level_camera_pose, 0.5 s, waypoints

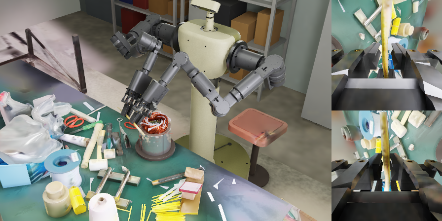R -181 975 1401, -42 73 -54, 57 67 47, 13. L -136 976 1346, -59 74 -32, -58 -66 -48, 21. Camera 1265, 0 56 83, 100 0 0
R455744600458573446557567547013 L466744587441574468442434452021

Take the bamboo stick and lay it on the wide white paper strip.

R455744600459574447557567548000 L468742587442575468442434452043
